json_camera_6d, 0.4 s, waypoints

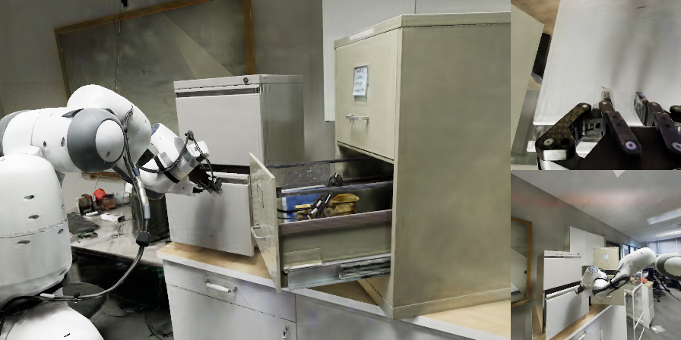R -141 75 1211, 46 54 71, -81 -8 58, 34. Camera 634, -6 -97 -23
{"arm": {"position": [-0.141, 0.075, 1.211], "rotation": [-0.368, 0.840, -0.399, -0.808, -0.077, 0.584], "gripper": 0.034}}

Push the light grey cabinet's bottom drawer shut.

{"arm": {"position": [-0.111, 0.056, 1.278], "rotation": [-0.366, 0.848, -0.384, -0.810, -0.086, 0.581], "gripper": 0.035}}
